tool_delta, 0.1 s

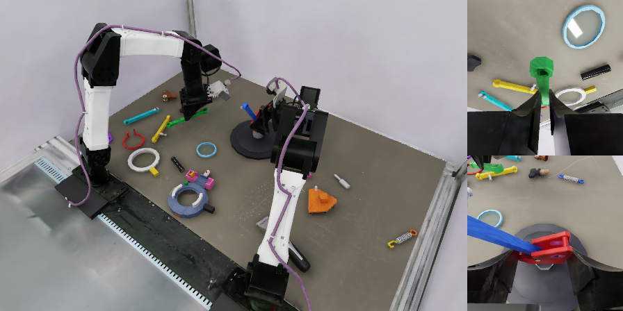R 82 676 800, -77 26 58, 60 0 80, 70. L -156 670 814, 6 100 -4, 19 -5 -98, 11. Camera 776, 0 73 68, 100 1 0

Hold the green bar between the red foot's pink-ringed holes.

R500500500500500500459 L528500466501529522489
